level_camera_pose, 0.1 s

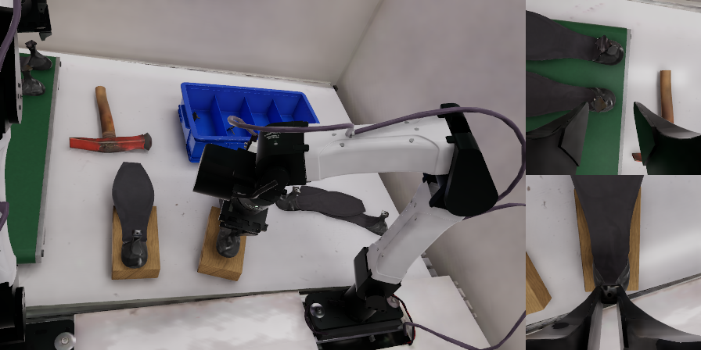R 138 604 458, 5 88 48, 100 -1 -8, 14. L -317 534 778, -13 67 73, 94 -15 31, 46. Camera 715, 22 69 69, 95 -30 0
R534651365505588548600499492014 L421634444487567573594485531046

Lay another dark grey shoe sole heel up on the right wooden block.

R535652364505588548600499492000 L421634444487568573594485531046
